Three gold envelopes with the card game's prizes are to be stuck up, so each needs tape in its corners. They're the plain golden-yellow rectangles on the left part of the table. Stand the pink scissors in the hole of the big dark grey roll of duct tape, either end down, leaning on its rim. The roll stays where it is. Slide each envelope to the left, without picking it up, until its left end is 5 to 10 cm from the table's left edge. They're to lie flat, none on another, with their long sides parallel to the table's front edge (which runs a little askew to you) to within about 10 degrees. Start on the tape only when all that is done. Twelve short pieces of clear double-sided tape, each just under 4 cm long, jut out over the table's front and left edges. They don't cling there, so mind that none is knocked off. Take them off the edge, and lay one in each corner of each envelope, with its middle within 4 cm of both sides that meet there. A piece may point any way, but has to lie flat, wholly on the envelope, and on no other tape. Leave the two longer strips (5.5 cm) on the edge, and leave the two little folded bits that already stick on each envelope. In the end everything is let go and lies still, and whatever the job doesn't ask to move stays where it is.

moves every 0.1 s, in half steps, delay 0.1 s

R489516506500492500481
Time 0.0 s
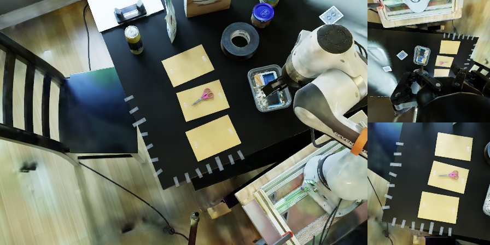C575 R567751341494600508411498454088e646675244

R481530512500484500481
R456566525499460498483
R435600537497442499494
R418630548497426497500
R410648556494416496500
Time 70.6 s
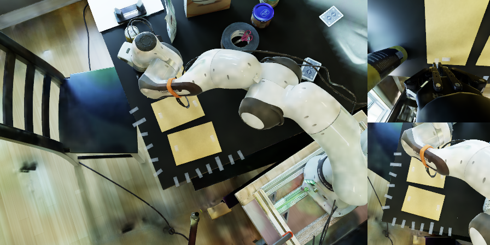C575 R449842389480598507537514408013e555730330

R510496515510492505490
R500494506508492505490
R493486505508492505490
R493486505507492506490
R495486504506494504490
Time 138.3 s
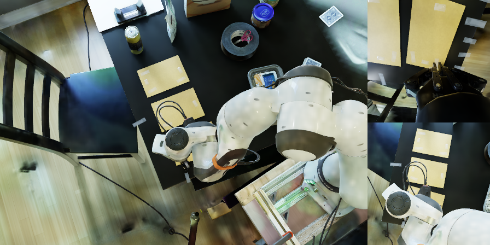C575 R489843303499600500553500415013e562689304

R506504493
R504502494
R504500494
R504500494
R504500494
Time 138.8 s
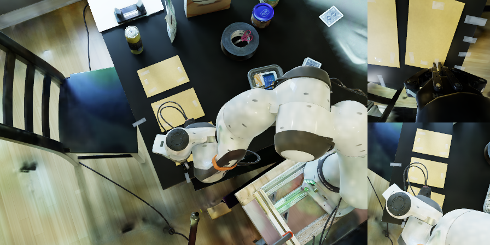C575 R489844303499600499551500414013e561690304

R505500496
R506500500
R505500502
R505500502
hold
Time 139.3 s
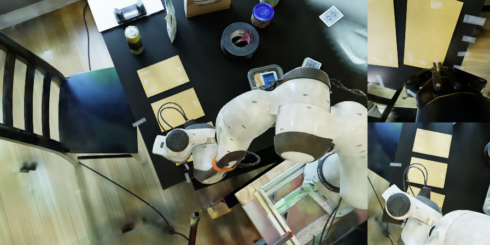C575 R489844302499600499551500414013e561690303

hold
hold
hold
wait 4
R498500501
R498500501500500500514
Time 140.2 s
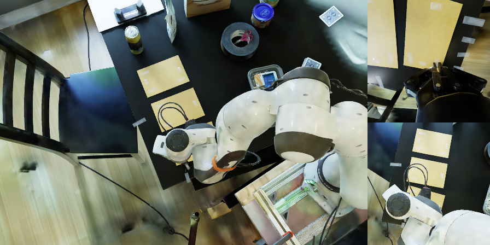C575 R490845302500600499551500414013e561690303

R498500501500500500511
R498500501500500500511
hold
hold
hold
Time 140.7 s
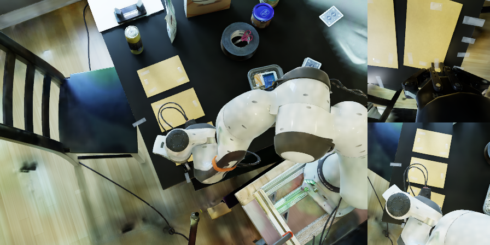C575 R490845302500600499551500414024e561689303

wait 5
R500488500
R500474500
R503460490500482500500
R506450483500462500500
R516452464500432500507
R528462451500408500507
R538474443500394500505
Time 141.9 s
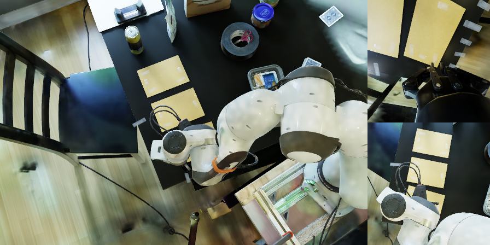C575 R489840300500600499564499423025e563687303

R541484439501386502500
R539494440501384502500
R537500441501382502500
R531514452501390502500
R524528463501398502500
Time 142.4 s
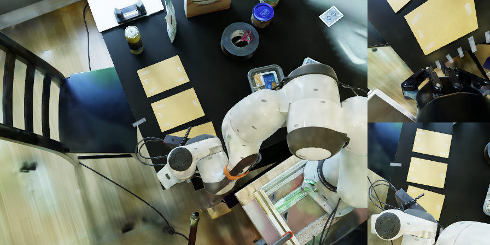C575 R494838286502600499600498492030e565686304

R515534477499432503500
R508536486497462503500
R499526492497482503500
R492516495496490506500
R489510498496494506500
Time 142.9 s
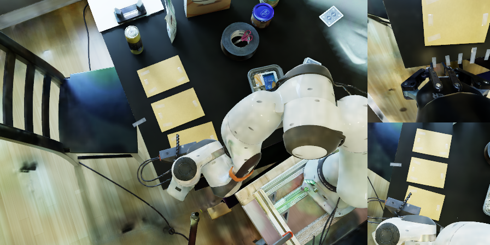C575 R498843283503600501596496527030e564687305

R487508499496496506500
R489506498496498506500
R488506496496498506500
R490506495496500506500
R492506495
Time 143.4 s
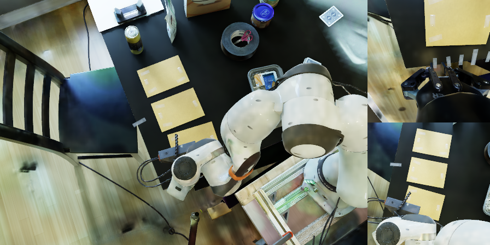C575 R497843283503600501596497529030e564688305

R496504495
R499500496
hold
hold
hold
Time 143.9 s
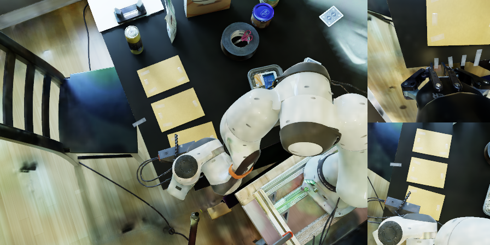C575 R496844283501600499596500529030e563689306

hold
hold
hold
hold
hold
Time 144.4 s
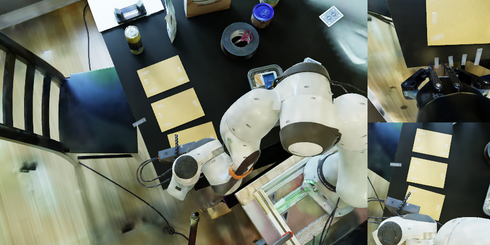C575 R496844282501600499596500528030e563689306

R501502502
R501506502
R501508502
R501510502
R501512502
R501514502
R501512502
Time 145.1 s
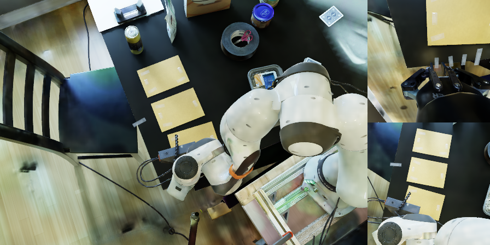C575 R496844282500600499596500528030e563689306

R501512502
R499512503
R499510503
R498510501
R497508499
R497504497
R497502497
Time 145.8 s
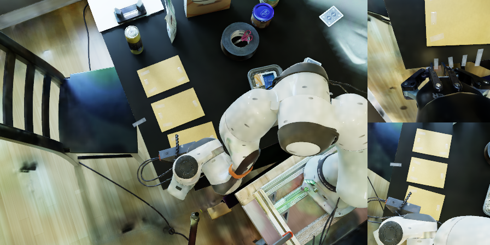C575 R497845283501600499596499528030e562690307

hold
hold
hold
hold
hold
R503498501500502500479
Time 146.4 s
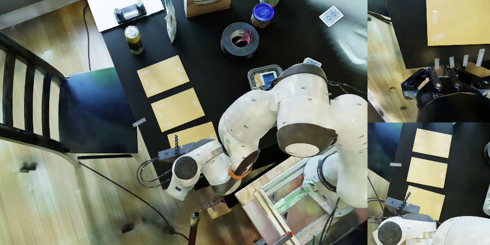C575 R496846283501600499596500528030e562690306

R502498499500502500479
R502498499500502500482
R503498501500500500492
hold
hold
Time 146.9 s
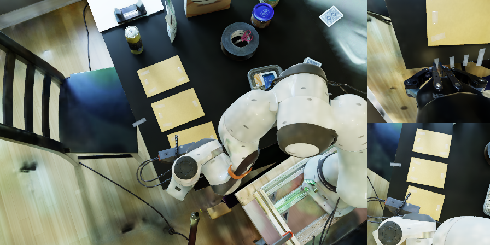C575 R496846282500600499596500528013e562690306

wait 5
R503484501
R503470501
R502456512500506500490
R504444522500512500490
R508446572501530497490
R514452617500548496490
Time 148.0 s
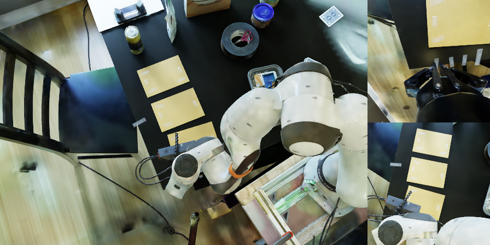C575 R495842284499600499597502524013e564688307

R516466656500562496490
R517478675500570496490
R518488682500576496490
R514492677500578496490
R505492671499576496490
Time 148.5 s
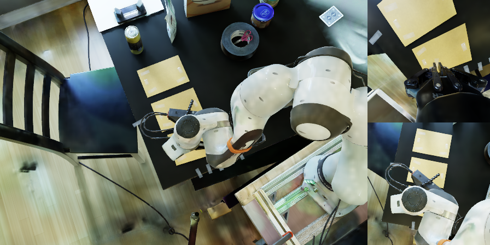C575 R497838315498600500599502484013e572685315

R499494667498576494490
R497498655496572495490
R493504646496568495490
R493512627494560496490
R492520614494556496490
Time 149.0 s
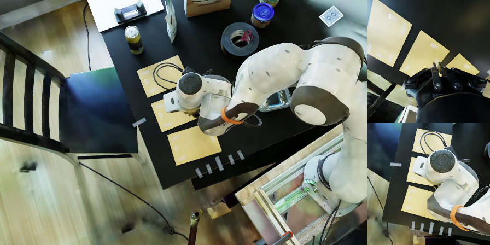C575 R498835349498600502582503442013e575686322

R491528595492548497490
R490536581492544495490
R490546553492534495490
R491554531492526495490
R492552512494518496490
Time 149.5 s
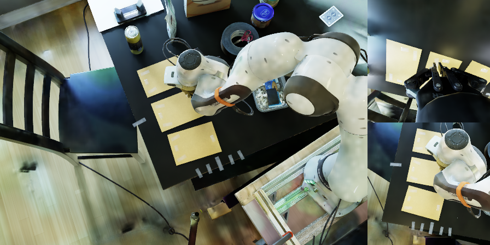C575 R498838367498600502563503422013e575692328

R492546501494512496490
R490532497494506496490
R490520495495504498490
R490514495
R492510495
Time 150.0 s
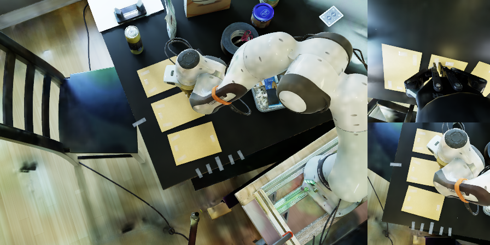C575 R498843368499600501559502420013e573696331

R493510494
R493512494
R495512493
R498508494
R499504496
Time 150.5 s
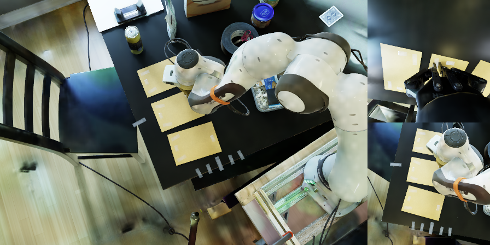C575 R497844368499600500558501419013e572697331

hold
hold
hold
hold
hold
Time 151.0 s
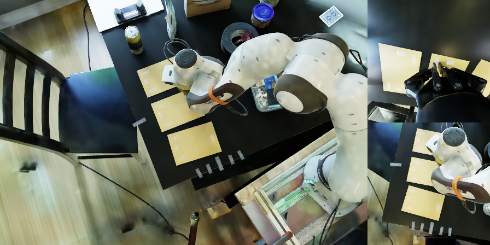C575 R497845368500600499558500419013e571698331

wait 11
R502502499
R502504499
R502504499500500500514
R502504499500500500511
R502504499500500500511
hold
hold
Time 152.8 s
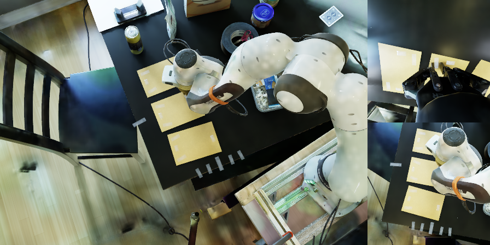C575 R497845368500600499558499419024e572698331

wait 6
R498488501
R498474501
R500460489500494500500
R502446476500486500500
R514448424502462499507
R525452379501440497507
R535464339503422497505
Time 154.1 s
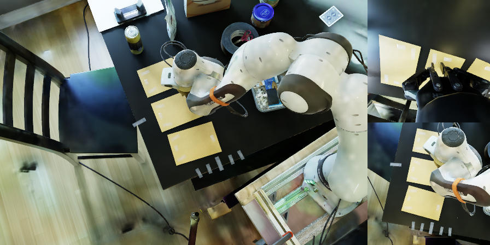C575 R496841362499600498567499425028e573695329

R539472321504412500500
R540476318505408502500
R542480317505406502500
R540478322506406504500
R535478326504406505500
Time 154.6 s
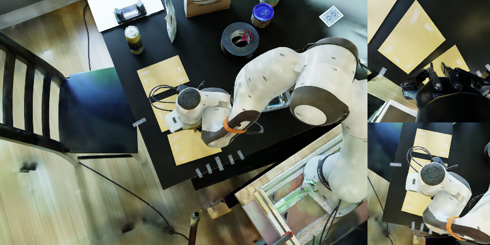C575 R501840327502600497596497472030e574687321

R530478341504412505500
R526480353505418507500
R520486377505428507500
R515494394505436507500
R508508424505448507500
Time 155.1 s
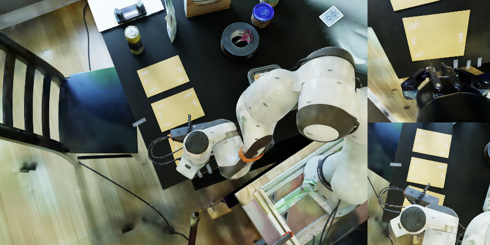C575 R507839296503600498597497525030e572683312

R502518448503458507500
R495522474502474506500
R491528493500484506500
R487522501500492506500
R484514502500496506500
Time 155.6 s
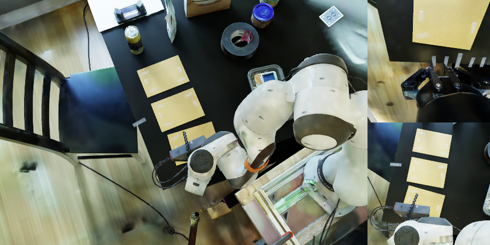C575 R510842287503600500589497545030e570684309

R481508501500498506500
R478504500500498506500
R478502500500498506500
R478502500500498506500
R483502500
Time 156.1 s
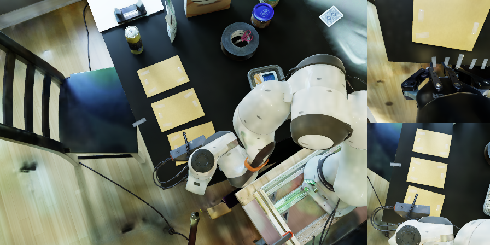C575 R510843287502600499589498546030e569685309

R489502500
R494502500
hold
hold
hold
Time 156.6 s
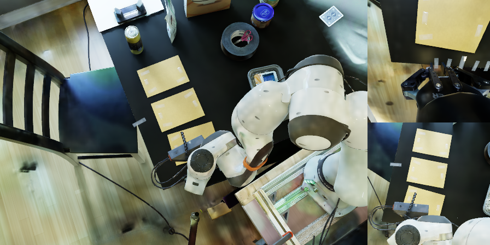C575 R508844287500600499589500546030e568685309

hold
R502502499
R502506499
R502510499
R502510499
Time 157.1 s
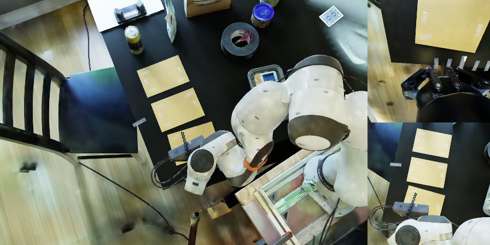C575 R508844287500600500589500546030e568686309

R500510500
R500508500
R498504501
hold
hold
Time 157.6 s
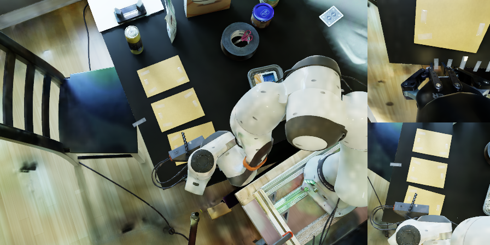C575 R508846287500600500589500546030e567686309

hold
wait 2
R500502500500500500479
R500502500500500500479
R500500500500500500482
R500500500500500500492
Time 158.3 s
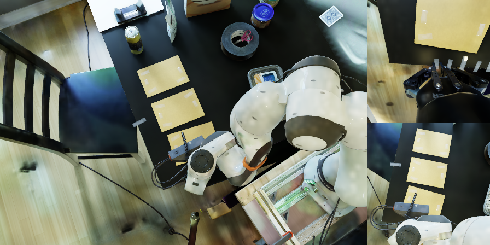C575 R508846287500600500589500546017e566687309

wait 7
R500486500
R500472500
R501458508500508500490
R503446518500514500490
R505444564501542497490
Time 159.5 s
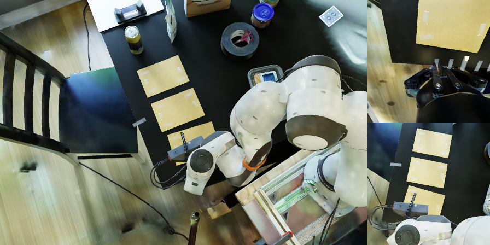C575 R506844287499600499590501544013e567686310

R512448605502566495490
R517460641502588495490
R521470657502598495490
R520480659502602493490
R514484655500604494490
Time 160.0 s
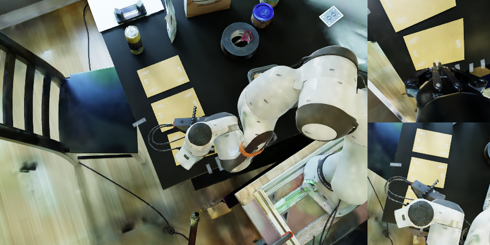C575 R504839305498600499600502507013e573683313

R509486642500598494490
R507490630500592494490
R506496611498582494490
R505504597495576493490
R504516578495566493490
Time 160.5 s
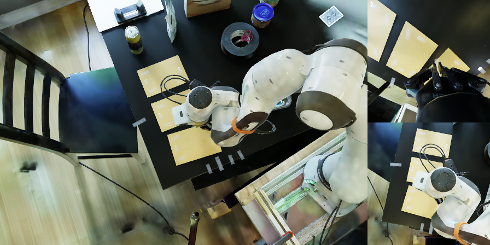C575 R505837337497600502582503444013e577683319

R504526567493558494490
R505536541493544494490
R506544521493534494490
R504540505493522494490
R502534495496512495490
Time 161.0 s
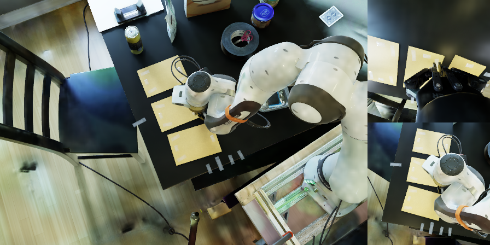C575 R505840349498600502563503422013e575687323

R499520492497508497490
R499510492497504497490
R499504492
R502502495
R504502494
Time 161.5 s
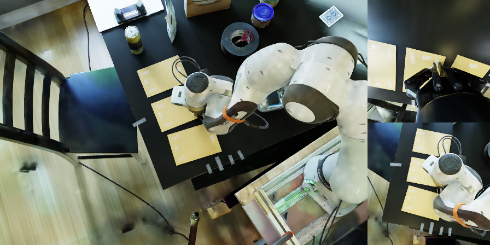C575 R505844349499600501559502419013e573690324

R505504492
R505504492
R504502494
R505500496
R504500499
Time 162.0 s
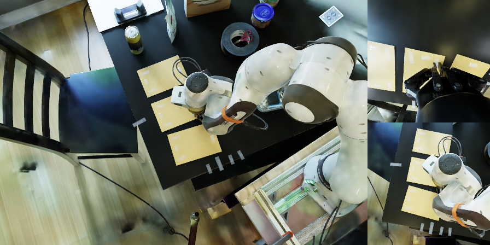C575 R505844348499600500558501418013e573690324

R504498500
hold
hold
hold
hold
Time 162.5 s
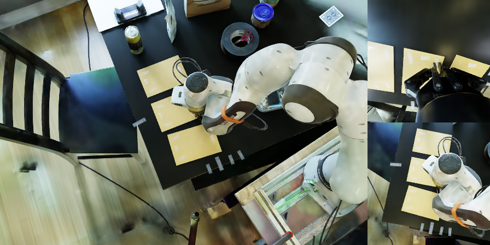C575 R506845348500600500558500419013e573690324

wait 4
R501500497
R501502497
R501502497500500500514
R501502497500500500512
R501502497500500500511
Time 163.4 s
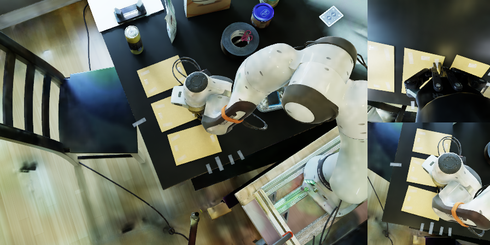C575 R505845348500600500558500419017e573690324

hold
hold
hold
hold
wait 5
R499486503
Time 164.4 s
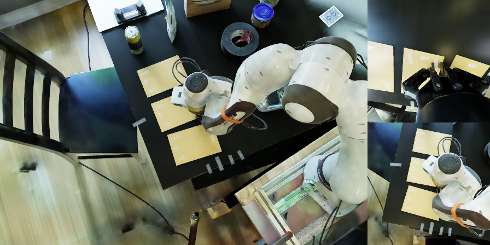C575 R506845348500600500559500419024e573690323

R499472503
R501460491500494500500
R504448481500486500500
R517450438500460500507
R531454401500434500507
R545464365500412500505
R550472349501400502500
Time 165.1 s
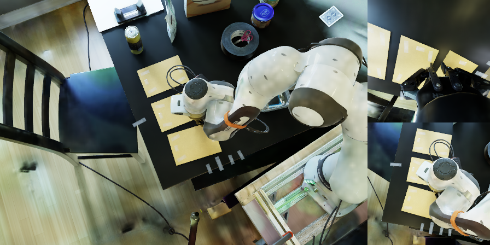C575 R506840338501600499574498433031e575686320

R549476347501396504500
R545480348502396506500
R539482361502402506500
R533482372503410507500
R526488394501420508500
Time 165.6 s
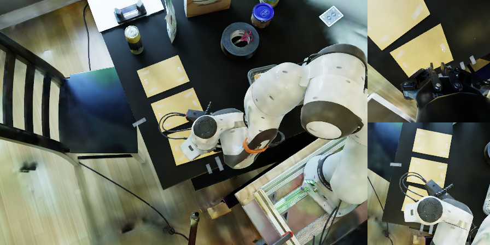C575 R514839307503600498600496491030e576681313

R519494409501430508500
R511506438501444508500
R503518458500456506500
R495520481500472506500
R491524493498484507500
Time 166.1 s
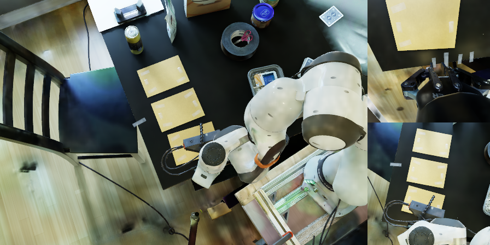C575 R519841292503600500596497527030e574680308

R487518499497492508500
R483512500497496508500
R480506499496498506500
R478502500498498507500
R478502498498498507500
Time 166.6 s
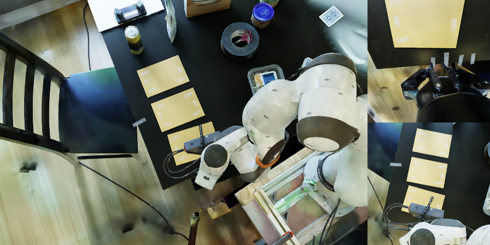C575 R520843292503600501594497533030e572681308

R480502497498498505500
R484502497
R490502497
R495502498
hold
